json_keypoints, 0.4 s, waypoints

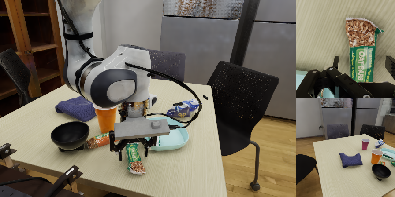R 404 -169 15, 0 0 -100, -53 85 0, 78. Camera -3 -340 435, 86 27 -43, 32 -95 4
{"arm": {"points": [404.7, -169.0, 135.5, 430.3, -210.5, 15.4, 378.3, -127.7, 15.5]}}

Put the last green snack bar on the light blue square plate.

{"arm": {"points": [406.8, -171.8, 131.8, 422.4, -195.2, 11.7, 391.5, -147.2, 11.9]}}
